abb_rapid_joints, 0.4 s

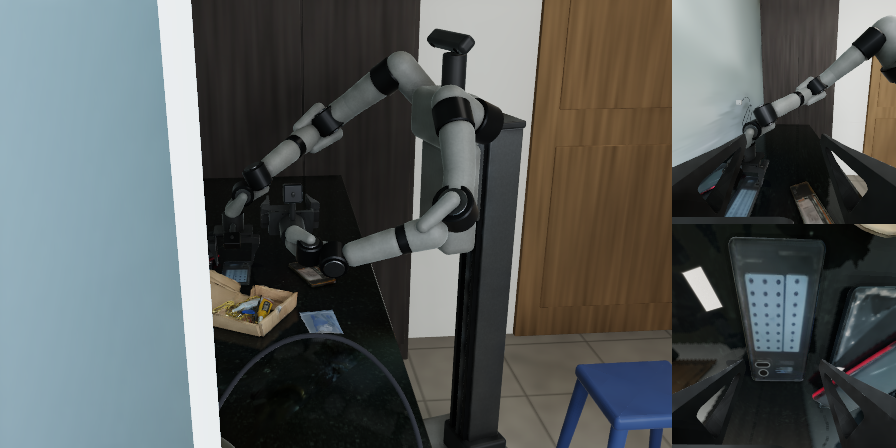R joints -45 30 -55 -76 -15 45 -64, 515 -197 25, 1 1 -100, 96 -27 1, 90. L joints -25 41 -43 -88 66 -25 -81, 429 21 254, -18 -92 33, -98 19 -1, 89. Camera 935 1691 827, -33 -88 -34, -94 35 0
T_ROB_R: MoveAbsJ [-45.2,30.1,-55.3,-76.4,-15.4,45.2,-64.1], vmax, fine, tool0;
T_ROB_R: g_MoveTo 89.7;
T_ROB_L: MoveAbsJ [-24.6,41.2,-42.6,-87.7,65.8,-25.1,-81.2], vmax, fine, tool0;
T_ROB_L: g_MoveTo 88.8;

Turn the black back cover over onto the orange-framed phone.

T_ROB_R: MoveAbsJ [-44.1,29.1,-54.9,-74.6,-15.8,45.3,-63.7], vmax, fine, tool0;
T_ROB_L: g_MoveTo 89.6;
